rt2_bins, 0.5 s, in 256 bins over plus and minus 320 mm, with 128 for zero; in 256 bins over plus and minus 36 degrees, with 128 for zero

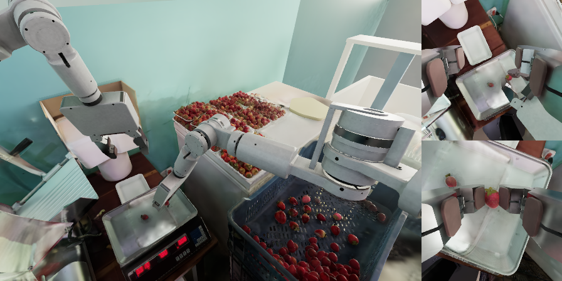R 561 207 151, 24 37 -90, 84 -54 0, 27. L 603 301 393, 37 5 -93, 14 -99 1, 100. Base. Camera 60 0 874, 78 1 -62, 1 -100 -1

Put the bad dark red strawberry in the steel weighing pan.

0 127 129 122 130 130 128 132 128 128 128 128 128 128 1 128 128 128
